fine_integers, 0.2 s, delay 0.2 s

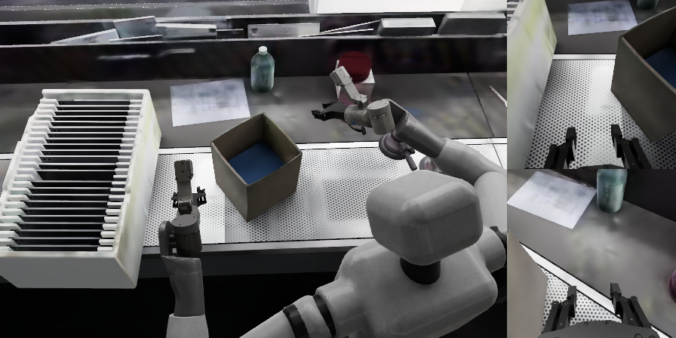R 626 -123 256, 77 26 -59, 30 -95 -3, 40. L 466 349 282, 78 -19 -59, -23 -97 0, 40. Camera -171 402 1333, 51 -19 -84, -35 -94 0
62569,-12256,25626,-26323,-3889,-13325,3968,46591,34876,28237,26950,-3154,13617,4016

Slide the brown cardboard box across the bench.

64936,-434,27245,-25932,-4196,-13364,4002,46595,34878,28250,26955,-3137,13628,3978
